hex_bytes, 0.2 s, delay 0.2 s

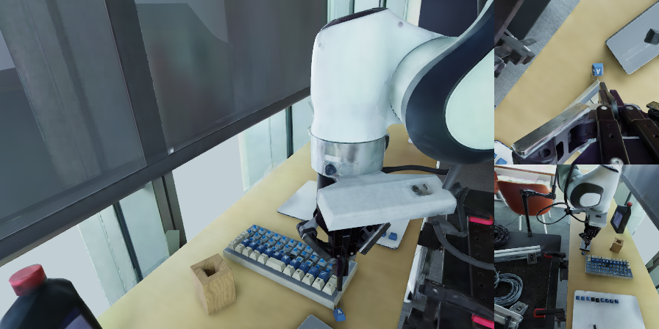R 112 341 353, -1 100 0, -99 -1 -13, 8. Camera 450, -4 41 91, 100 9 0

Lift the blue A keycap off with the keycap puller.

800800800800800800FF7
